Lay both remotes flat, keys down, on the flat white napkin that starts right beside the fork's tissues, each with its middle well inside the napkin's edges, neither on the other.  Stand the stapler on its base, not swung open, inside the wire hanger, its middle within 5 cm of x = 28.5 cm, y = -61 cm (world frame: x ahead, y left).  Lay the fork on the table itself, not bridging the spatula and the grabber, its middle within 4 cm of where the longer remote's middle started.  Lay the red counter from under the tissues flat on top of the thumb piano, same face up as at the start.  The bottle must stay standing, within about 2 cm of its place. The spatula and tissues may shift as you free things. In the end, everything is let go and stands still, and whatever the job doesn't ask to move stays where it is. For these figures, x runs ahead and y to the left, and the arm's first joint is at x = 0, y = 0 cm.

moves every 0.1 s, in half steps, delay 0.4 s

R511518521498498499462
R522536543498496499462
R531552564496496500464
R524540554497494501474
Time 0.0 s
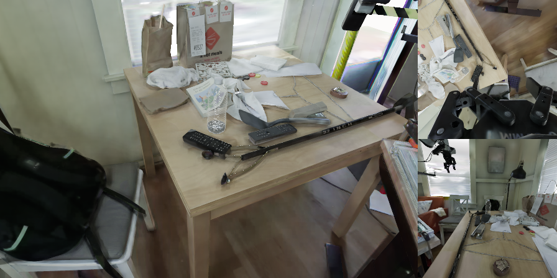C540 R547525348500597525489525404089e667455323

R528540560499494504484
R533540564500492504493
R537546575500490504500
R532534560502492505500
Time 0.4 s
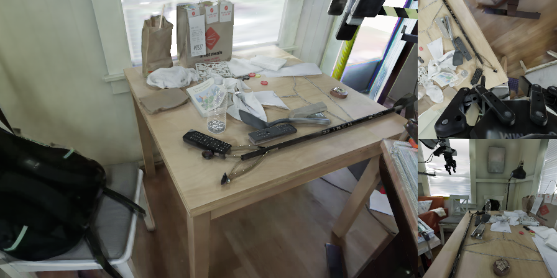C540 R550532353502598522490522403058e668455324

R532536562500492504500
R533540564500492504500
R537548575500490504500
R530536561500492504500
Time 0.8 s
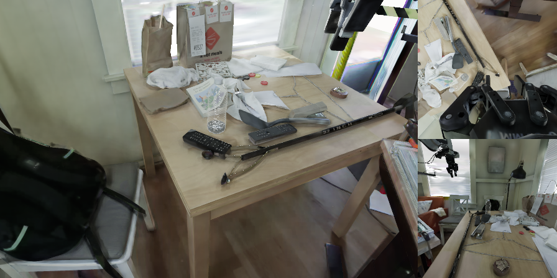C540 R554539362502598519492520402051e669456325

R532536562500492504500
R533538564500492504500
R538546573500490504500
R529536557503492503500
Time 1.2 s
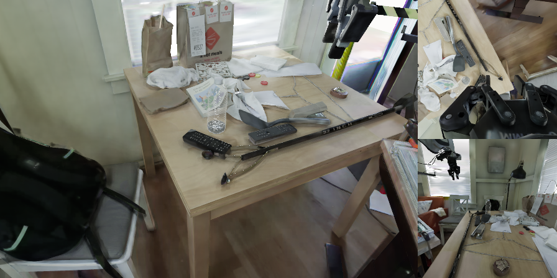C540 R558545370502598517493517402051e671456325

R530538559501492503500
R529542563501492503500
R534550573501490503500
R526540560501492503500
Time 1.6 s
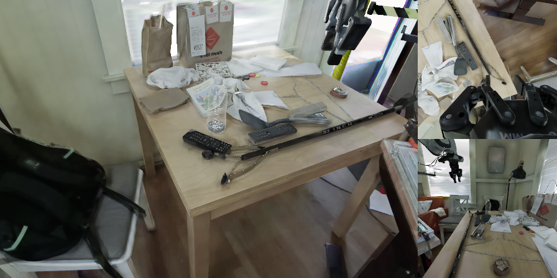C540 R563552378501599516495516401051e671456326

R525544561499492502500
R526546566499492502500
R532554577499492502500
R525542561500492500500
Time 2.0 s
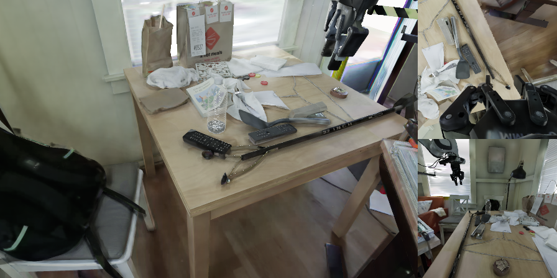C540 R567558386500599514497514401051e670456327

R527544562500492500500
R526546566500492500500
R532554577500492500500
R525544561502492501500
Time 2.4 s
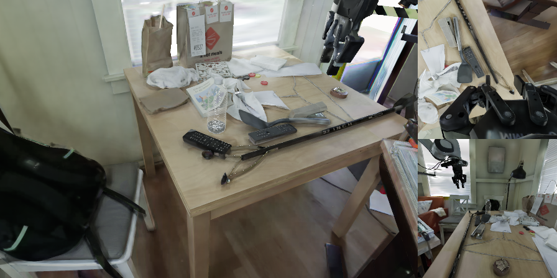C540 R571565394500599512499512401051e667455329

R526546564502492501500
R528548567500492500500
R535554576500492500500
R527542562500492500500
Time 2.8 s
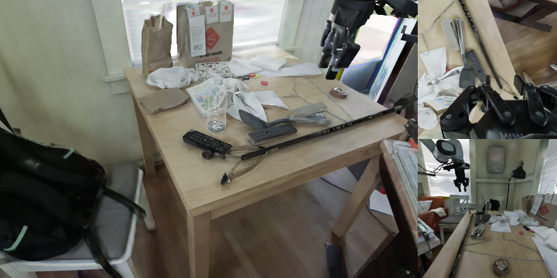C540 R575571402500600510501510401051e662453333

R528542567500492500500
R525544572500492500500
R528550582500492500500
R519538566
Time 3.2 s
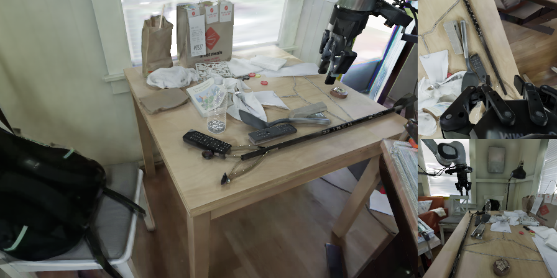C540 R579579409499600508503508400051e657453337

R521542568498494499500
R519544572497494501500
R524552582497494501500
R516540569
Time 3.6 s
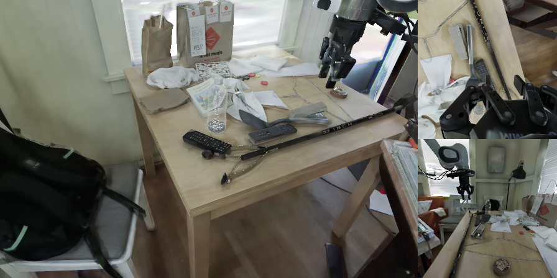C540 R584585417500600507506507400051e650452342

R518544569501494498500
R516546573498492499500
R522552582498492499500
R518540569501494498500
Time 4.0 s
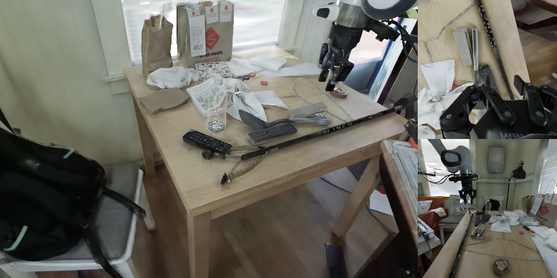C540 R589592425499600505508505400051e642453348

R522546575501494496500
R526548577501494498500
R528552582500492500500
R523542572500494500500
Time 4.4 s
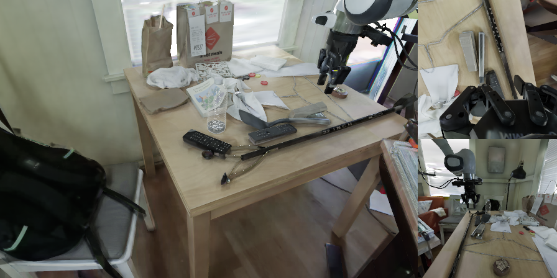C540 R592599433499600502510502401051e631455353

R518540565501494498500
R512534556
R508530550500494500500
R506526545
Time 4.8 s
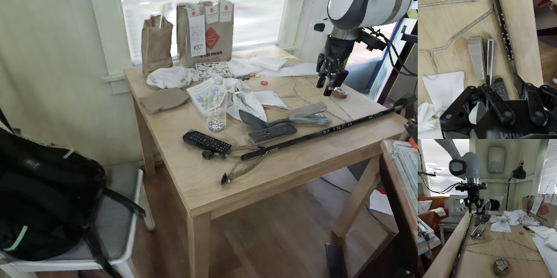C540 R596605441500600501512501401051e622459359

R505522541
R503518536
R503514531
R501512530500496504500
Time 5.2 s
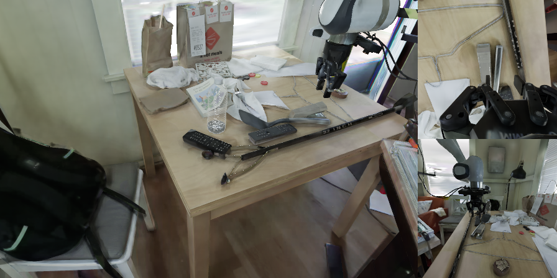C540 R599610447502600500513500401051e617463365

R500512528
R500512528
R499508523
R496504520
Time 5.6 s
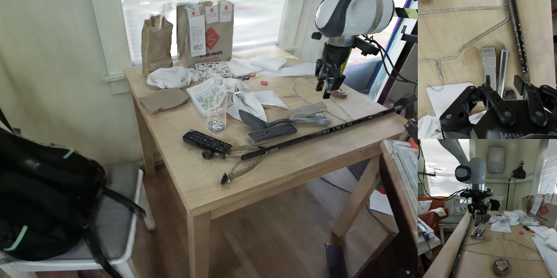C540 R600612450502600500514500401051e615465368

R494502515
R492500514
R493498512
R495498513
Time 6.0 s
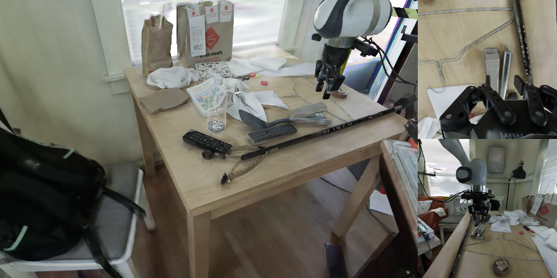C540 R601614452502600500515500401051e614467370

R496500511
R497500507
hold
hold
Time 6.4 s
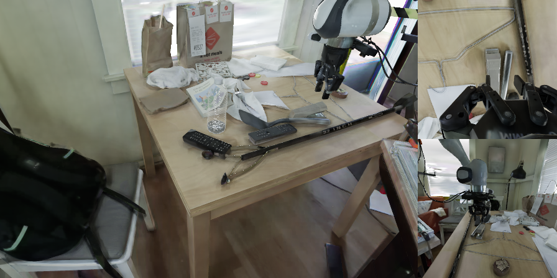C540 R601614452501600500515500401051e614467370

hold
hold
hold
hold
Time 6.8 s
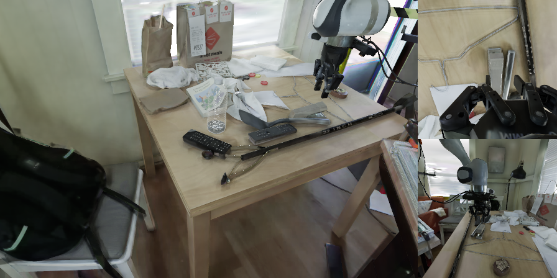C540 R600614453500600500516500401051e614467371

R521522506498498499500
R540544513
R553560519500496500500
R559574525501494498500
R556580526503494499500
R548574525503494499500
R529574520
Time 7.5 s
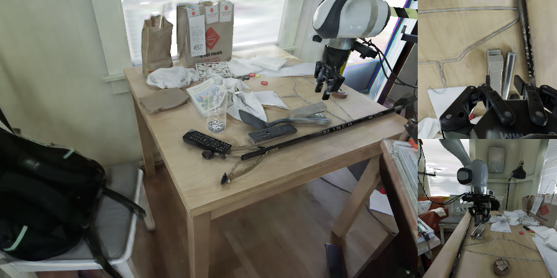C540 R604618454499600499516499401051e614470374

R514572514
R488562508
R469552503
R456532502
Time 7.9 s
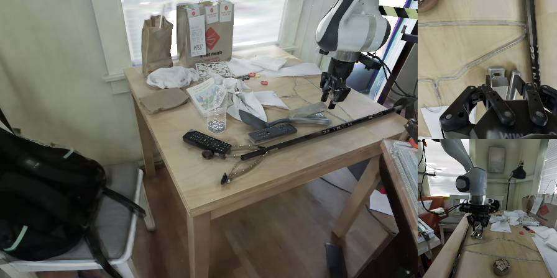C540 R612629456499600499519499402051e613476382

R454516501
R461504502
R473500502
R478498502503504497500
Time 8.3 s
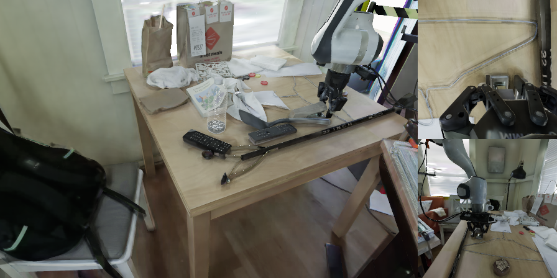C540 R610638456499600498520498402051e612481387

R480500501503506497500
R481500499503506497500
R479500498503504497500
R479500498501504496500
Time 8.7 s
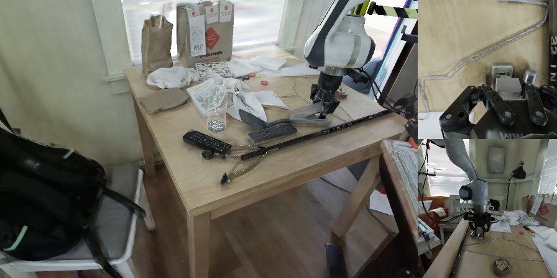C540 R605638455498600499522499402051e610482387

R479500498501504496500
R485502500501504496500
R492502499501504496500
R496500500501504496500
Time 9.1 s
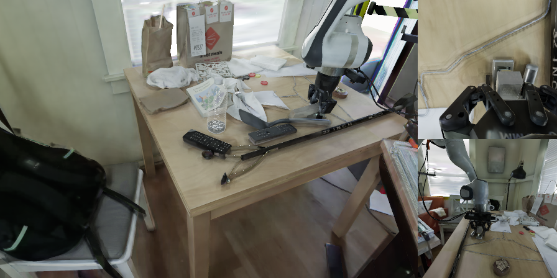C540 R602638455498600499522499402051e609482387

R498500499501504496500
R498498499501504496500
R498498499501504496500
hold
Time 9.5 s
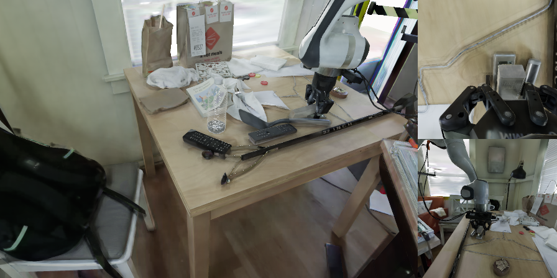C540 R600639455498600499522499402051e608483386

hold
R507500503
R509500504
R507500503
